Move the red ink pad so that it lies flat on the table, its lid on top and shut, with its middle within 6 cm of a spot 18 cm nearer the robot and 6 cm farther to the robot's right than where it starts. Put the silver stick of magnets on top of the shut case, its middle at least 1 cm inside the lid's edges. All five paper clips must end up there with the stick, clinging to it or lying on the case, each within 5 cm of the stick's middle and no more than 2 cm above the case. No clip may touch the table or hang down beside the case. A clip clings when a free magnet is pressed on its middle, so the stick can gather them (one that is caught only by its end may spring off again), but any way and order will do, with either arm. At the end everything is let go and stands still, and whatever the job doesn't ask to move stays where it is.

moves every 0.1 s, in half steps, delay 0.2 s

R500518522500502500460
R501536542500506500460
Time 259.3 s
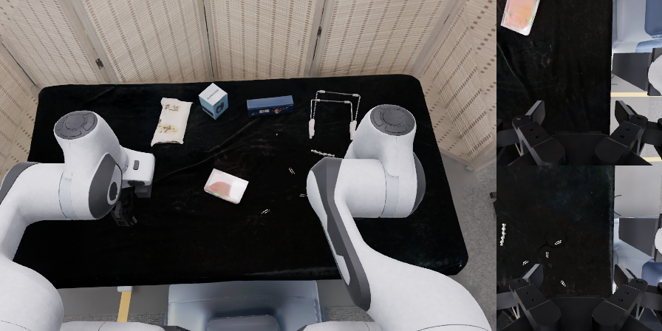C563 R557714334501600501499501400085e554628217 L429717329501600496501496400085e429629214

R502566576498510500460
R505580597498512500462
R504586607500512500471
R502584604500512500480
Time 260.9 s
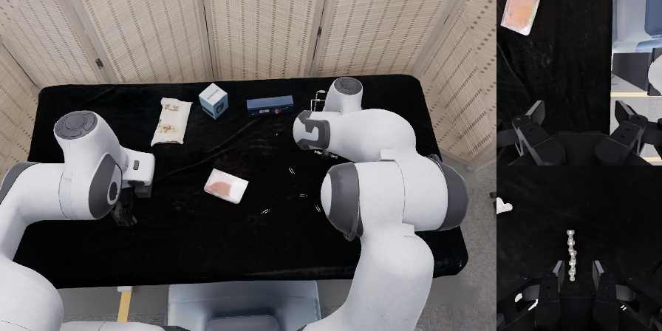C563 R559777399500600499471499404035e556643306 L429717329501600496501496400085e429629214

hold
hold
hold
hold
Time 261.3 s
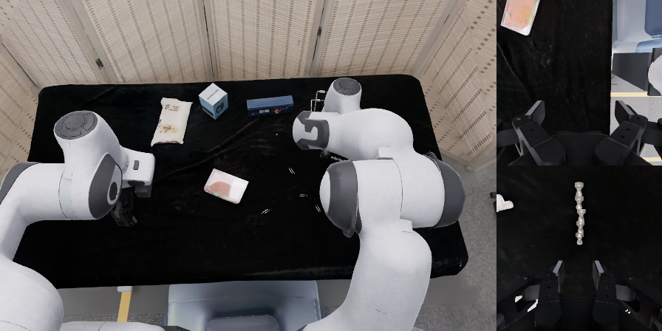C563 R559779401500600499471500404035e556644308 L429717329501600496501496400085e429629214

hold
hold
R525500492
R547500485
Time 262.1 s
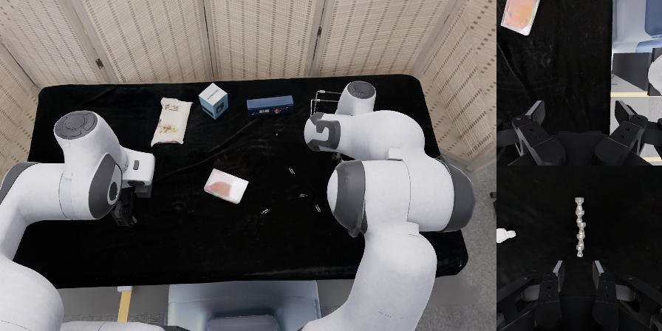C563 R571779397501600499471499404035e559643306 L429717329501600496501496400085e429629214

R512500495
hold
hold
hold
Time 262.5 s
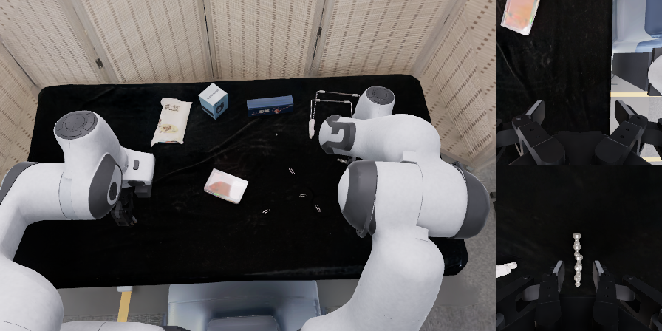C563 R579779393501600499471499404035e563642305 L429717329501600496501496400085e429629214

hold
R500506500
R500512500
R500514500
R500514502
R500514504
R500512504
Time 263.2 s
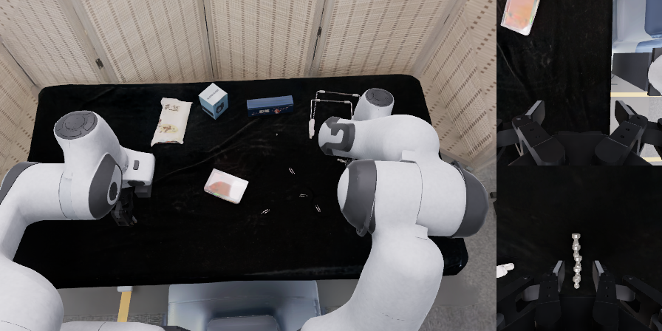C563 R579781393501600499471499404035e563643305 L429717329501600496501496400085e429629214

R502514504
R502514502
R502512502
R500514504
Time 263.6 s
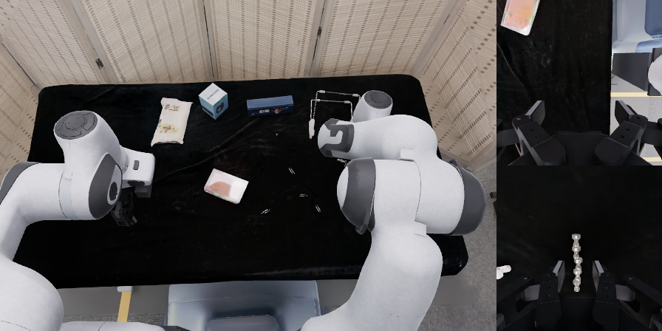C563 R579783393501600499471499404035e563644307 L429717329501600496501496400085e429629214

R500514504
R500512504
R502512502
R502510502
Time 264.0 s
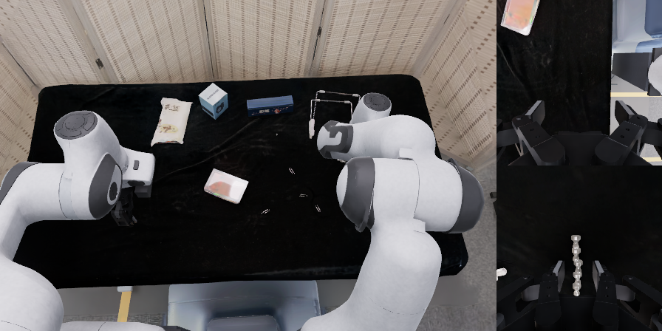C563 R579786393501600499471499404035e563645308 L429717329501600496501496400085e429629214

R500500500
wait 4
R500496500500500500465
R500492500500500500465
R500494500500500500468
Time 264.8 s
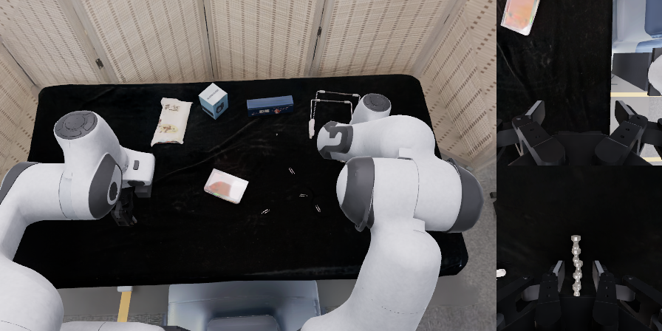C563 R579786393501600499471499404034e563645308 L429717329501600496501496400085e429629214

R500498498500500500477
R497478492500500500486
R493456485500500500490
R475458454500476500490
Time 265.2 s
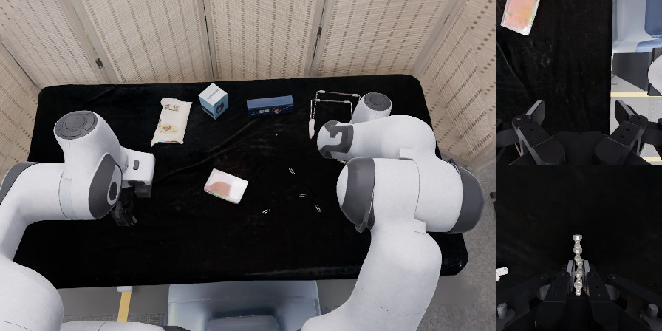C563 R579784393501600500471500404010e563643305 L429717329501600496501496400085e429629214

R461482429498452500490
R447506400500440500490
R446502394502436500490
R448494394502440500490
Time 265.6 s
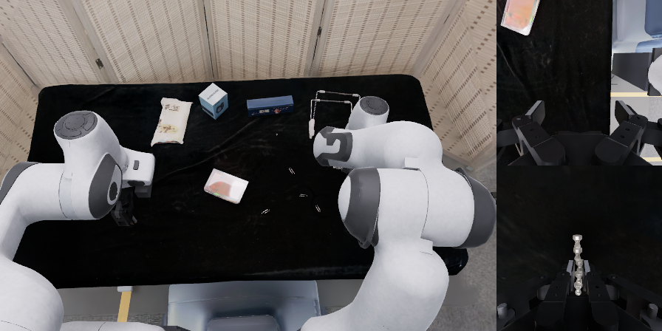C563 R571779380500600499502499400010e561636296 L429717329501600496501496400085e429629214

R449496402502446500490
R465500431502460500490
R478500450500472500490
R493498481500486500490
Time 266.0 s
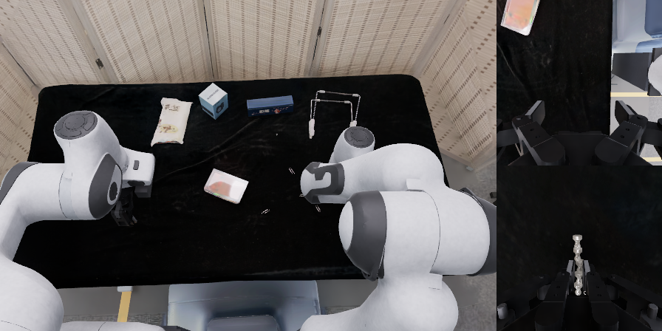C563 R561779361500600500538500408010e559630287 L429717329501600496501496400085e429629214

hold
R502500504
hold
hold
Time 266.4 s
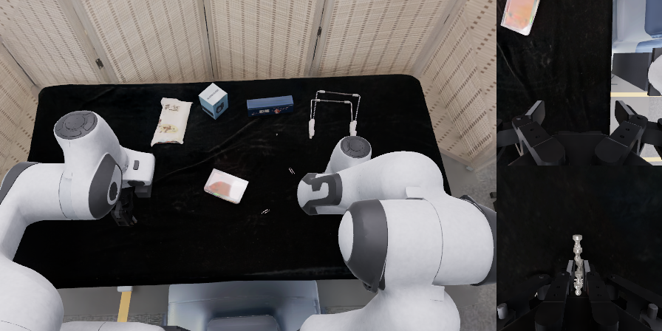C563 R559778357500600500546500411010e558628284 L429717329501600496501496400085e429629214

hold
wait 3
R494514496
R491528489
R493532491
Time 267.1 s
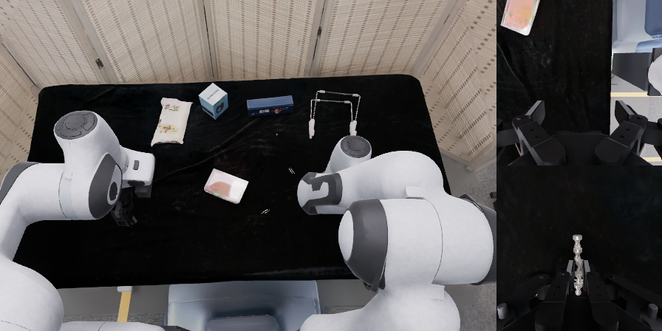C563 R559779357500600500546500411010e558629285 L429717329501600496501496400085e429629214

R498524498
R504508502
R502506500
R496480504
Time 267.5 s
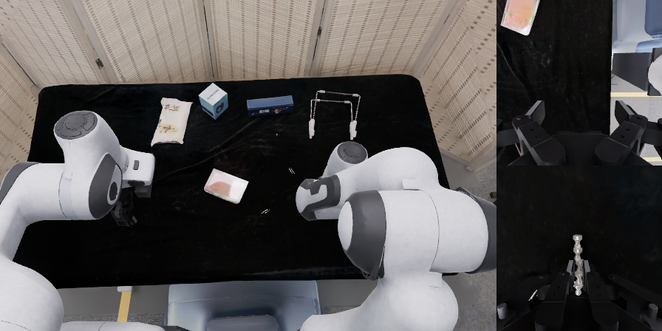C563 R558784356500600500546500411010e559630287 L429717329501600496501496400085e429629214

R489460509
R457462533500512500490
R430482555500522500490
R417504566498520500490
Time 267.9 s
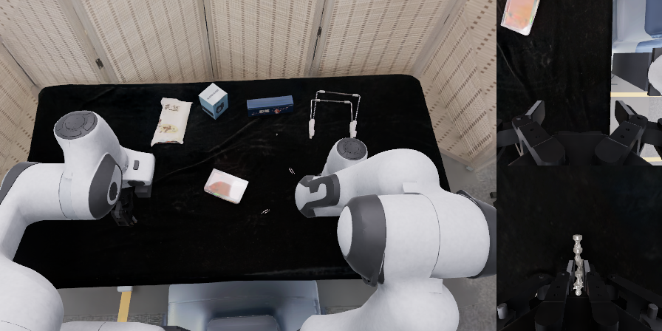C563 R555778359500600500543500410010e557630287 L429717329501600496501496400085e429629214

R429504563498518498490
R456498547500514498490
R467498534500510498490
R487502513
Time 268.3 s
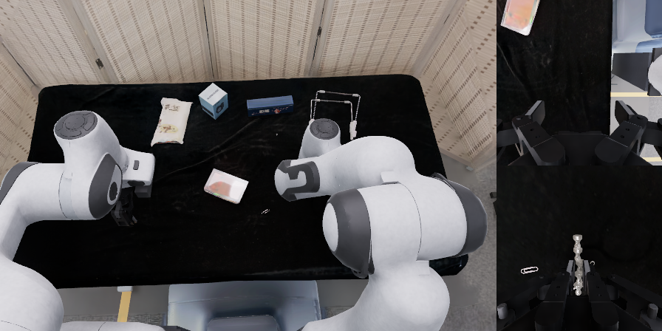C563 R539778372500600500531500405010e553632292 L429717329501600496501496400085e429629214

R500500504
R506498498
R502498498
hold
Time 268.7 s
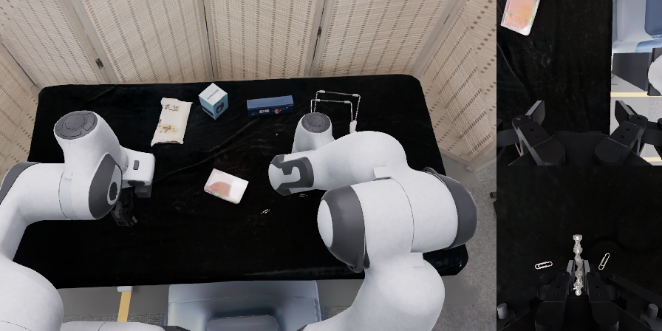C563 R538779374500600500528500404010e552634294 L429717329501600496501496400085e429629214

hold
hold
hold
hold
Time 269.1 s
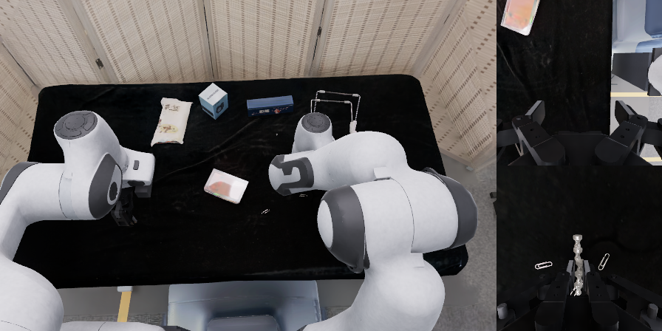C563 R538778373501600500528500404010e552634295 L429717329501600496501496400085e429629214

hold
R496502524
R491504547
R485510565
R485514565
R491518541
R496522522
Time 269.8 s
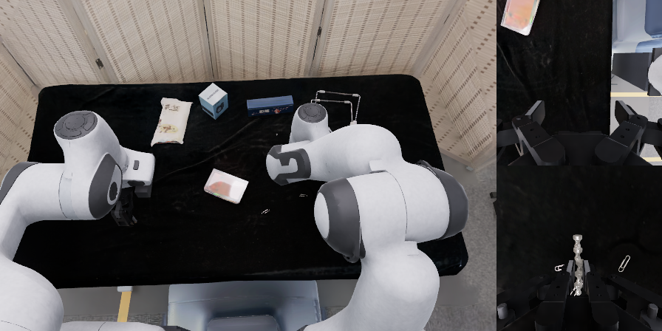C563 R536779383501600500528500404010e552637299 L429717329501600496501496400085e429629214

R500524504
R500522504
R500512504
R498506502
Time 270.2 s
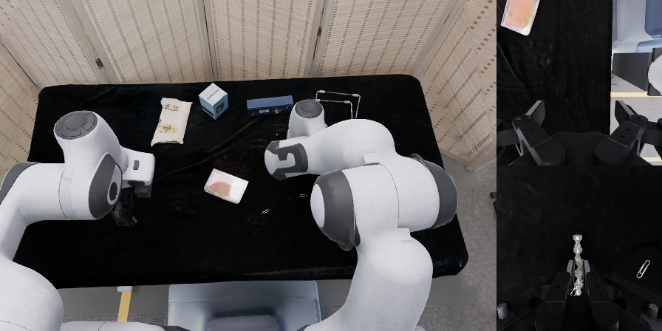C563 R535783387501600500528500404010e551641304 L429717329501600496501496400085e429629214

R495480512
R493458520
R490464529500528500490
R486486531498556502490
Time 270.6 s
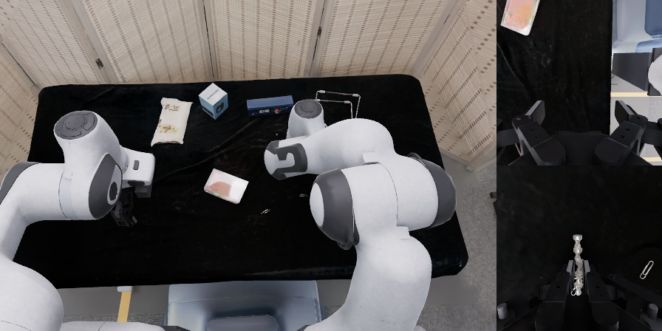C563 R534780389501600500528500404010e550641304 L429717329501600496501496400085e429629214

R481510543498564500490
R476508556500566500490
R473500564500568500490
R475500562500570500490
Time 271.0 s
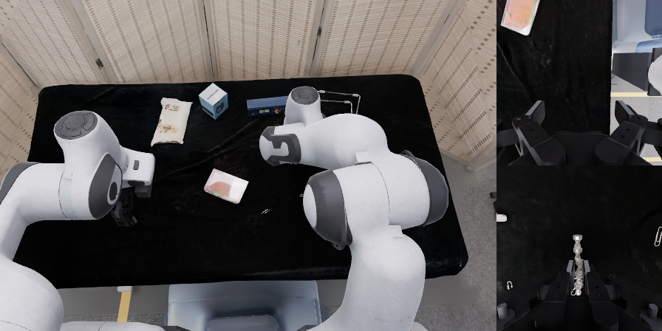C563 R531779397501600500481500402010e547644306 L429717329501600496501496400085e429629214

R477504563500568500490
R477504563500568500490
R476504560498568502490
R477502563498568500490
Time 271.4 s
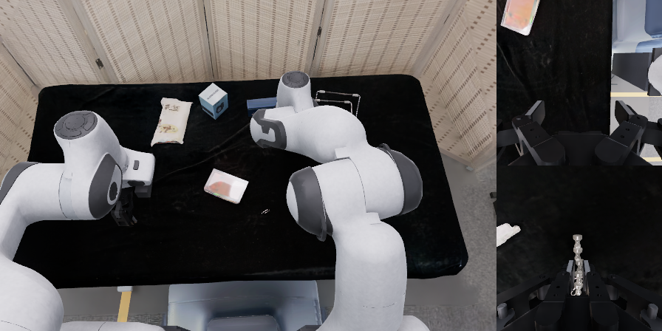C563 R526778410500600500434500425010e541651312 L429717329501600496501496400085e429629214

R478502559498564500490
R478504555500560500490
R483504539500544500490
R492504529500530500490
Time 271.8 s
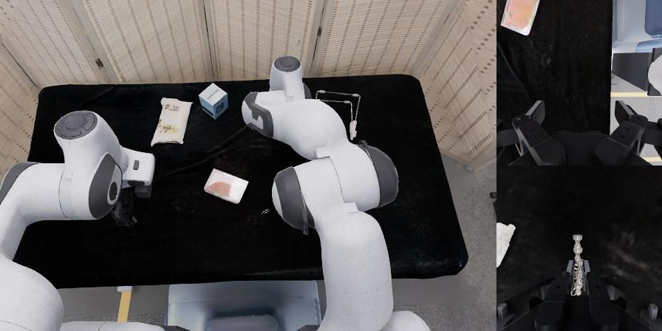C563 R522778420500600499408500461010e536658316 L429717329501600496501496400085e429629214

R495502514500516502490
R498502506
hold
hold
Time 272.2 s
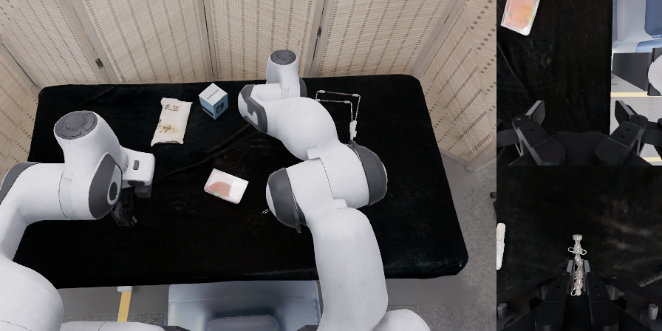C563 R520778425500600500402500479010e534663319 L429717329501600496501496400085e429629214

R505510490
R511518483
R509522487
R502520496
R498516502
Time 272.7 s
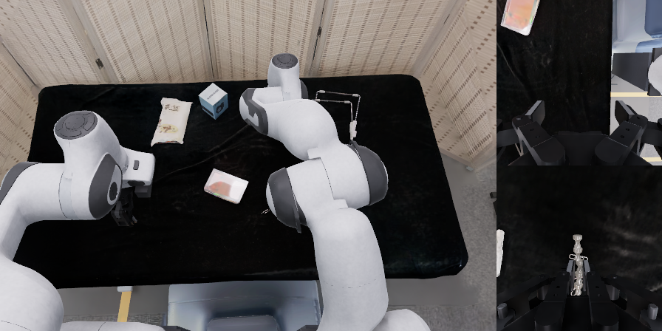C563 R522781423500600499402500479010e534663319 L429717329501600496501496400085e429629214

R498518502
R498512504
R498506502
R500480494
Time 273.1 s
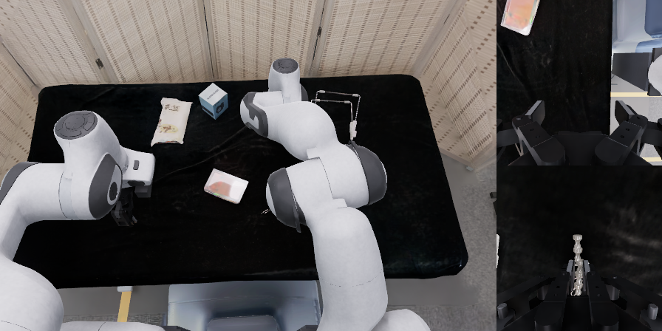C563 R522784422500600499402500479010e534663319 L429717329501600496501496400085e429629214

R505460484
R518462441
R531484404498504500490
R539506379
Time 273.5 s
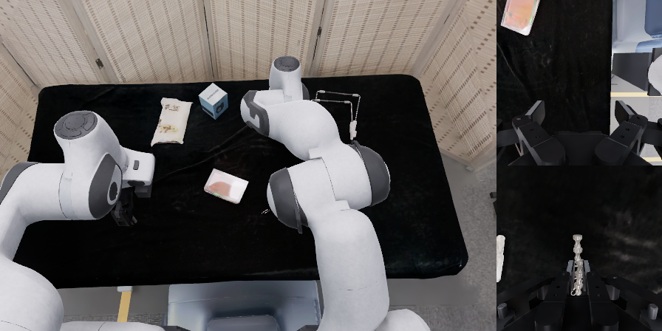C563 R523778419499600499402499479010e535657315 L429717329501600496501496400085e429629214

R539504381502504498490
R539496383502506500490
R539496381502506500490
R536500390
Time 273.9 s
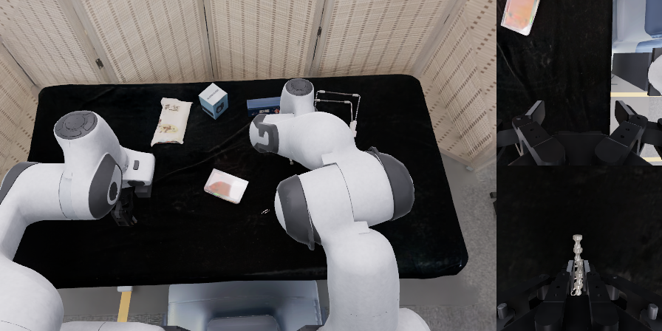C563 R531779393500600498401500483010e538643303 L429717329501600496501496400085e429629214

R534500398502504500490
R523500426
R518498447
R505498480
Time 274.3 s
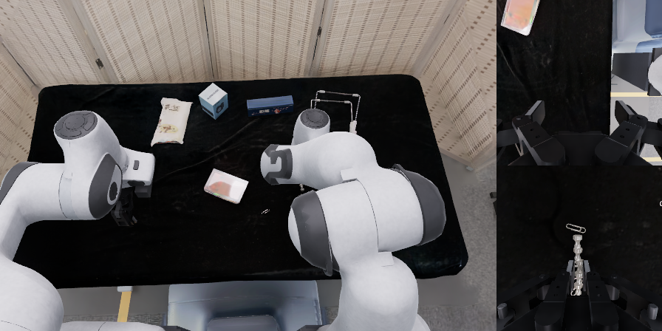C563 R539779372499600499401499487010e542634293 L429717329501600496501496400085e429629214

R502500496
hold
hold
hold
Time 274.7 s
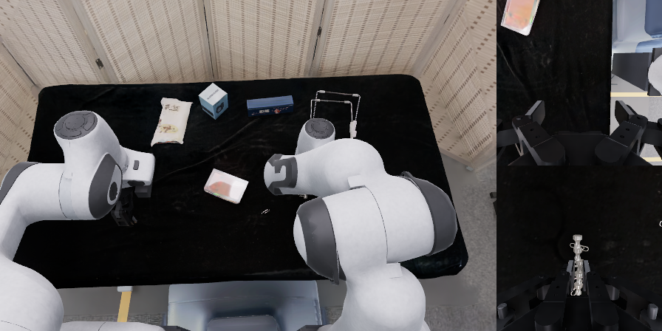C563 R539778369499600499401499486010e543632291 L429717329501600496501496400085e429629214

hold
R500514500500506498490
R502528500500512500490
R500532500500508500490
R498526502
R498510502
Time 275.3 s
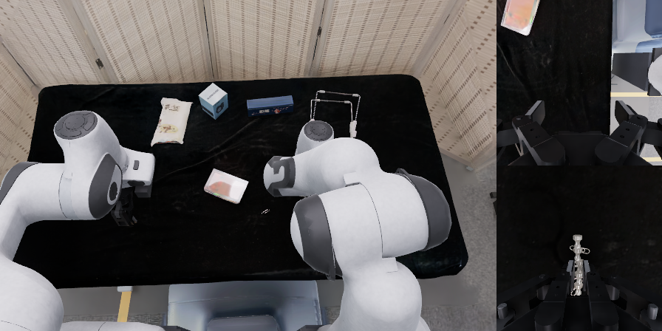C563 R540783369500600499400500492010e542634293 L429717329501600496501496400085e429629214

R500504502
R494482500
R486462497
R453462483500484500490
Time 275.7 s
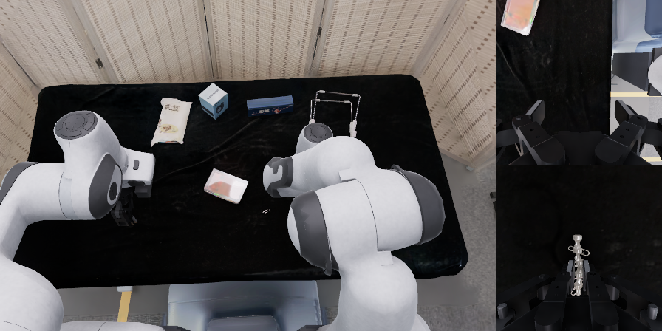C563 R540784370500600499400500491010e541635294 L429717329501600496501496400085e429629214

R428480471500468500490
R402502463500460500490
R398502464500458500490
R406498469500464500490
